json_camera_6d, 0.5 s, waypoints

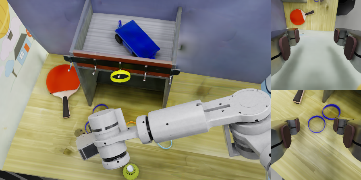R -164 144 1086, -26 -5 96, 89 -39 22, 101. L -425 -119 712, 2 47 88, -15 88 -46, 102. Camera 1092, 0 -46 -89
{"right": {"position": [-0.164, 0.144, 1.086], "rotation": [-0.362, -0.921, -0.146, 0.895, -0.387, 0.223], "gripper": 0.101}, "left": {"position": [-0.425, -0.119, 0.712], "rotation": [0.988, 0.121, -0.092, -0.150, 0.876, -0.459], "gripper": 0.102}}

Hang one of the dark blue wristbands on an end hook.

{"right": {"position": [-0.166, 0.147, 1.116], "rotation": [-0.361, -0.921, -0.144, 0.896, -0.385, 0.220], "gripper": 0.101}, "left": {"position": [-0.425, -0.119, 0.712], "rotation": [0.988, 0.121, -0.092, -0.150, 0.876, -0.459], "gripper": 0.102}}
